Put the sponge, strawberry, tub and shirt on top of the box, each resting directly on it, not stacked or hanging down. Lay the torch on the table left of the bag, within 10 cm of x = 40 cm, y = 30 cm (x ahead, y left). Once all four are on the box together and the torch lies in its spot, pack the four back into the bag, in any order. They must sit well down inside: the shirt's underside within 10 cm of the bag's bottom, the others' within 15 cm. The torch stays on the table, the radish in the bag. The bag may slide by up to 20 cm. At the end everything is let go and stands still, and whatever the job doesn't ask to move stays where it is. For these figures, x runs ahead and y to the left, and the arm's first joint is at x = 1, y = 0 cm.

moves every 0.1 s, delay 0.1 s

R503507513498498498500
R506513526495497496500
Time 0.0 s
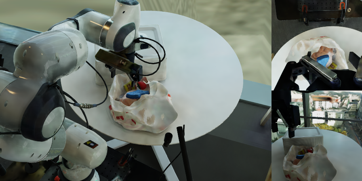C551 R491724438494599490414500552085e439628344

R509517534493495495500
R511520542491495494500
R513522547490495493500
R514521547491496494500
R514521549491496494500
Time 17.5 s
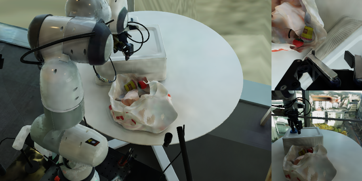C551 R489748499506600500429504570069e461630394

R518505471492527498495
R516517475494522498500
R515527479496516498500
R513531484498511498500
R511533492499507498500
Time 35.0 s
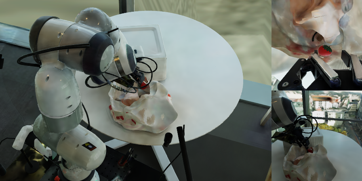C551 R504767477528595516421513561057e463628386

R512509514
R511506513
R511504513
R510503512
R510502512
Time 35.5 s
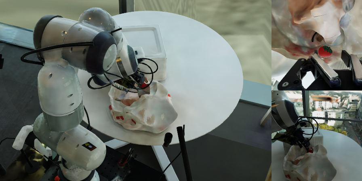C551 R505768478528595516422513561057e464628388

R510502511
R508503510
R505503507
R501503505
R499501502
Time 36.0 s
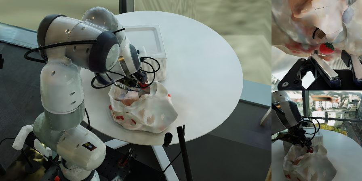C551 R508769480529594517422513562057e466629390

R498499500
R498498499
R499498498
R500498498
R500498497
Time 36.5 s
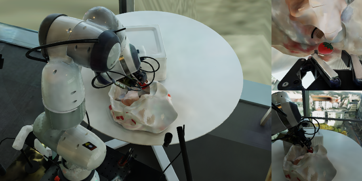C551 R508770481529594517422513561057e466630391

R500498497
R500498498
R500498498
R500498498
R500498498
R500498497
R499498497
R499499497
R499500497
R499501497
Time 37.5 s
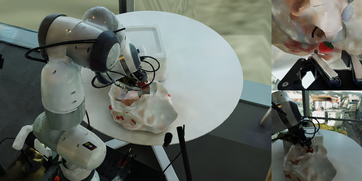C551 R508769481529594517422513562057e466630391

R499501498
hold
hold
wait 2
R504511503
R507520505
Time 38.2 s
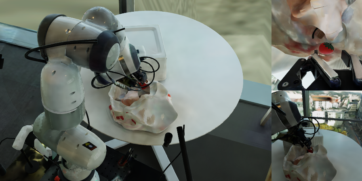C551 R508769480529594517422514561057e466630391

R509527507
R507526509
R506526514
R506524517
R506523517
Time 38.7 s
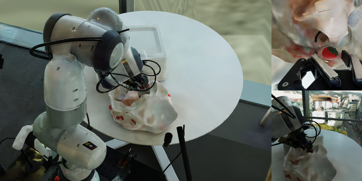C551 R510774479531594515423516561057e469631394

R506521517
R505520516
R505519516
R504518515
R504518515
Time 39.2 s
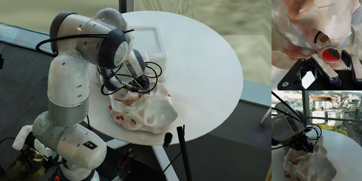C551 R511779480531594515423516562057e471634398

R504516514
R503514513
R502511512
R501510512
R501509511
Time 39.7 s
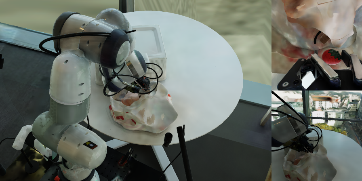C551 R512781481531594515423515562057e473635401

R501509511502500501460
R501509509502500501460
R501507507501500501460
R500504504501500501460
R499502501500500500460
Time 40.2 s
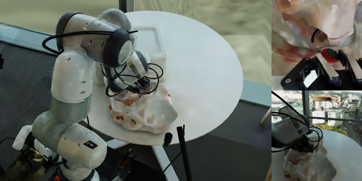C551 R513783483530594517423514562042e474637403

R498501499500500500460
R498500498500500500460
R498500498
R499500497
R499500497
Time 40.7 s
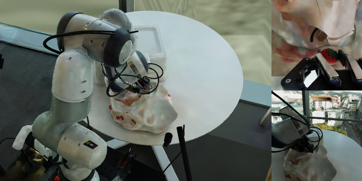C551 R513783484530594517423513562042e474637403

R499500497
R499500497
R499500497
R499500497
R499500498
R499500498
R499499498
R499499498
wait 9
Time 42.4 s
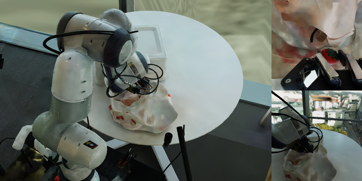C551 R512783483530594517422513562042e474637403

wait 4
R495478498
R489457494
R484437491
R483423487
R481420491498498498490
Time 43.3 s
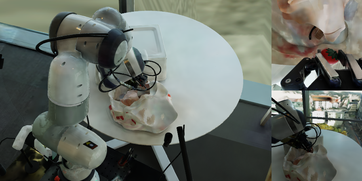C551 R509774484528594518423511563042e469633397

R479422496498497498490
R479440507496490501490
R480457516495483503490
R481474527493477505490
R483484538493475506490
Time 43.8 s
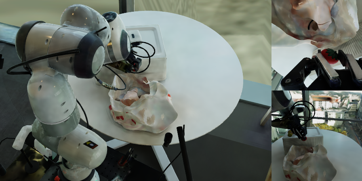C551 R501751485526595518418512556042e457626381

R484491548493474506490
R483496556493475507490
R487501549494480506490
R487503551494480506490
R487503553494479507490
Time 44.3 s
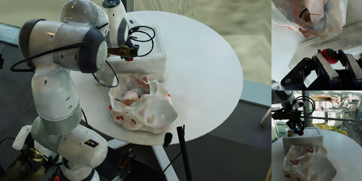C551 R495747497516597518405510531042e458627386

R489502547495483506490
R487501551495482507490
R485501553494480507490
R487501547495483506490
R488508547496483507490
